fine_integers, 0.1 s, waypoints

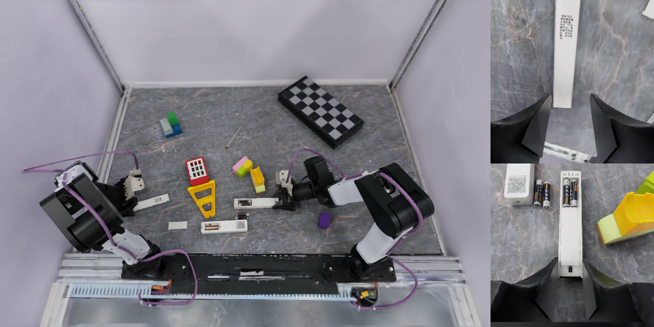R 213 -60 24, -2 90 -44, 100 2 0, 29. L 190 412 40, 18 -46 -87, -93 -38 0, 50. Camera -161 7 953, 49 3 -87, 1 -100 -3
21271,-5950,2353,-15194,-15515,-9423,2901,18987,41225,4033,23133,-15524,6096,4973

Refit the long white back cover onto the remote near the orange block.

21291,-5937,2354,-15207,-15516,-9423,1848,19381,43888,4056,23066,-15679,5826,4988
